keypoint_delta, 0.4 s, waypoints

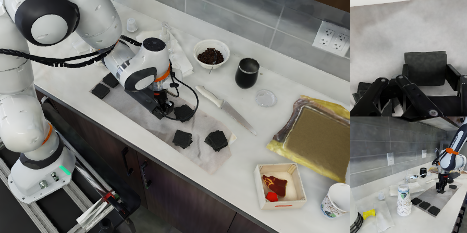R -62 1032 739, 0 100 0, -72 0 69, 55. Camera 1043, 0 82 57, 100 0 0

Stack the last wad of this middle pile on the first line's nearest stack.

R490486506469501529529501471
